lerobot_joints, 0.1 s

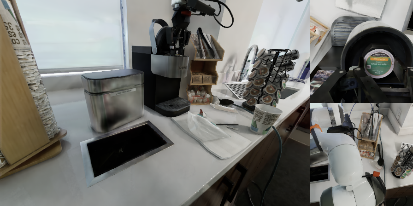R joints 1 29 6 -64 -3 95 -1, 706 64 303, 3 1 -100, -12 99 1, 50. Camera 270 487 329, 74 -53 -42, -57 -82 4
{"j1.pos": 0.9, "j2.pos": 28.6, "j3.pos": 6.5, "j4.pos": -63.6, "j5.pos": -3.3, "j6.pos": 94.6, "j7.pos": -0.7, "grip.pos": 56}

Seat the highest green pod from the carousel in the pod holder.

{"j1.pos": 0.9, "j2.pos": 27.6, "j3.pos": 6.4, "j4.pos": -65.9, "j5.pos": -3.2, "j6.pos": 96.2, "j7.pos": -0.6, "grip.pos": 11}
